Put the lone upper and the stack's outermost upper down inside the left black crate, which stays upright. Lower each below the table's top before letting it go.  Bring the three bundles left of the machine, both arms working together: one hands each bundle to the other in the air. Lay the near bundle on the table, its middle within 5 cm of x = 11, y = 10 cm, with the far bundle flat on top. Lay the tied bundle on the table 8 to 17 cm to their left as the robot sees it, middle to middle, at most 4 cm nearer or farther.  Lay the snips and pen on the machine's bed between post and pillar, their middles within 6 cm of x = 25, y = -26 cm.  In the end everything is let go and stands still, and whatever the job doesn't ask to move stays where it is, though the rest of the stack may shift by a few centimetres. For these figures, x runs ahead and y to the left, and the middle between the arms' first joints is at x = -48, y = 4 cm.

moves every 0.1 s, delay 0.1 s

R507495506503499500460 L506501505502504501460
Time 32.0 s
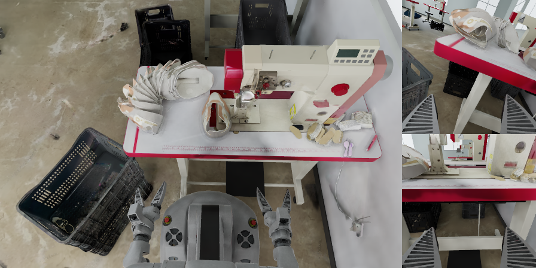C561 R577789343507538592600498493119e548746183 L441788348503536593594467510119e456747184

R513489512505499499460 L511502511503508501460
R524484521507499499460 L519500519505514502460e455522511
R533481528509498500484 L526500525506519503471e442527518
R544481532507499500493e528548535 L533495529507525505481
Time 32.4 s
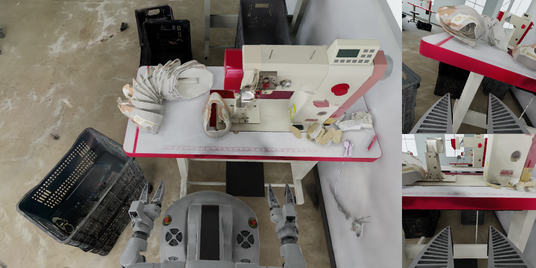C561 R587784350505530595600497496058e553756190 L448789354519531593595469491048e443754191

R551481534505500500500e538549543 L538490531507528504500
R552480535501500500500 L539484530505528504500
R553479534498502501500 L539479529504528506500
R553478533496503501500 L539475527503529507500
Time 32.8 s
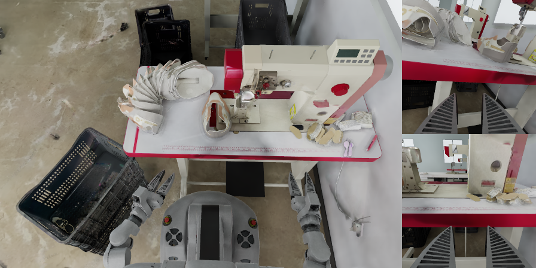C561 R610777361507529595600498493058e570773209 L465784365553527581585476453044e420765211

R555478531494503501500 L537472525502528507500
R558483530491504501500 L532471523502526508500
R560487529489506502500 L530472520501524508500
R555489525489506502500 L525474519500521508500
